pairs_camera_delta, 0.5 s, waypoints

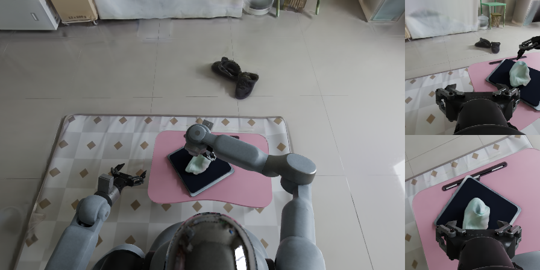R -10 94 1237, 1 29 96, 91 39 -13, 102. L -288 138 1150, 26 -37 89, 95 27 -16, 102. Camera 1241, -1 -50 -87

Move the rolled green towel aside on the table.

R: position x=+4 y=+34 z=+78 rotation rx=+0.0 ry=+0.0 rz=-0.1
